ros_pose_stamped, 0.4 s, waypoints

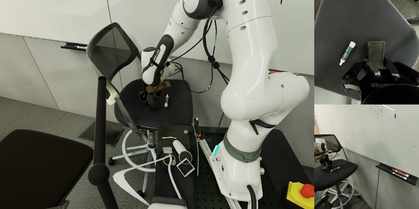R 411 380 -95, -1 0 -100, -55 83 1, 50. Camera -415 257 643, 74 7 -67, 10 -99 0
pose: {position: {x: 0.4111, y: 0.3798, z: -0.0947}, orientation: {x: 0.288, y: -0.958, z: -0.003, w: 0.004}}
gripper: {position: 0.0501}

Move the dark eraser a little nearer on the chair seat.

pose: {position: {x: 0.4140, y: 0.3815, z: -0.1131}, orientation: {x: 0.293, y: -0.956, z: 0.003, w: 0.004}}
gripper: {position: 0.0099}
